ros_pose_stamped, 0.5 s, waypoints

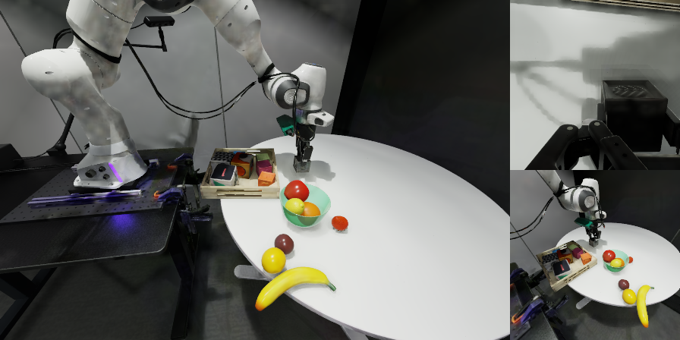R 670 8 72, 1 1 -100, 6 100 1, 54. Camera 394 -641 478, 11 82 -56, 99 -13 0
pose: {position: {x: 0.6702, y: 0.0076, z: 0.0716}, orientation: {x: 0.031, y: 0.999, z: 0.003, w: 0.007}}
gripper: {position: 0.0542}

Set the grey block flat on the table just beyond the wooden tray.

pose: {position: {x: 0.6815, y: 0.0133, z: 0.0573}, orientation: {x: 0.010, y: 1.000, z: 0.000, w: 0.009}}
gripper: {position: 0.0140}
